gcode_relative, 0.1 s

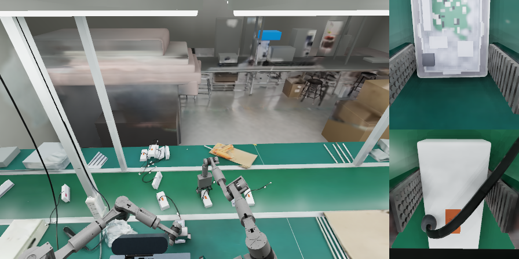R 632 -237 18, 0 0 -100, 28 -96 0, 49. L 315 -70 13, 27 0 -96, 4 -100 1, 61. Camera -276 -141 1229, 82 -2 -57, -3 -100 0

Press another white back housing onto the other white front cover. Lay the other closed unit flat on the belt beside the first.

T1 G91 G1 X0.0 Y0.0 Z0.0 A0.0 B0.0 C0.0 S39.8
T2 G91 G1 X0.3 Y0.3 Z0.4 A0.0 B0.0 C0.0 S51.8
